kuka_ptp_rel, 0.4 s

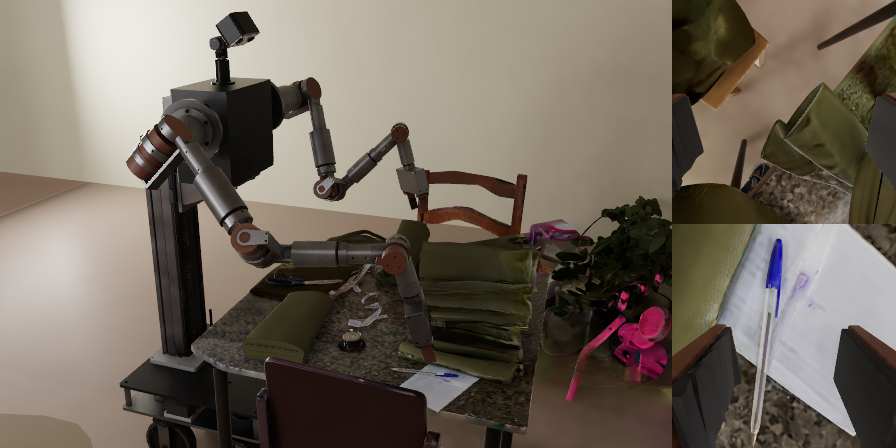R joints -43 61 67 -53 39 76 -5, 684 -379 75, 29 9 -95, 27 -96 -1, 42. L joints -114 -107 74 -118 24 119 -27, 463 450 154, 27 1 -96, 63 -76 17, 72. Camera 940 -1742 900, -32 88 -34, 94 34 0

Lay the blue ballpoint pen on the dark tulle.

R: PTP_REL {A1 5.73, A2 5.35, A3 0.65, A4 10.94, A5 -5.60, A6 1.46, A7 4.26}
R: GRIP(40.5)
